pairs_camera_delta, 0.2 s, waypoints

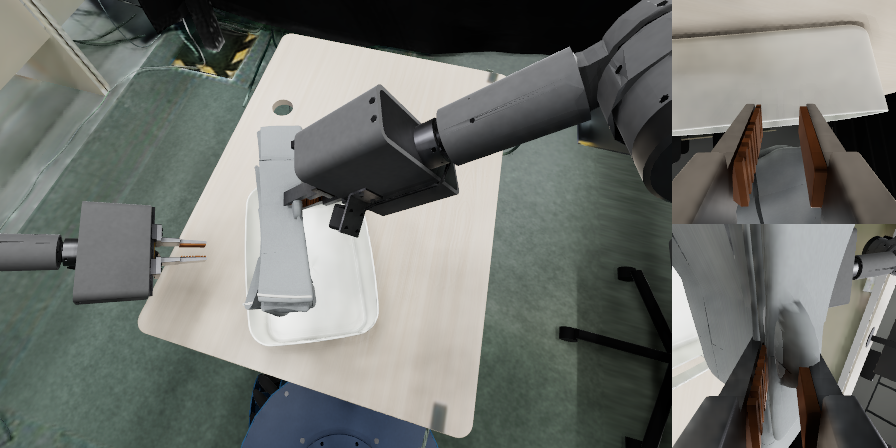R -40 -28 353, -76 23 61, -65 -22 -73, 11. L -223 45 516, 84 4 54, -14 -95 29, 17. Base. Head 0 67. Camera 595, -1 -39 -92

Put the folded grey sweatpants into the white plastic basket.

R: position x=+0 y=+0 z=+4 rotation rx=+0.2 ry=+0.0 rz=+0.2 grip=-11 | L: position x=+0 y=+0 z=+0 rotation rx=+0.0 ry=-0.1 rz=-0.1 grip=+1 | base forward=+0 left=+0 turn_left=+0.0
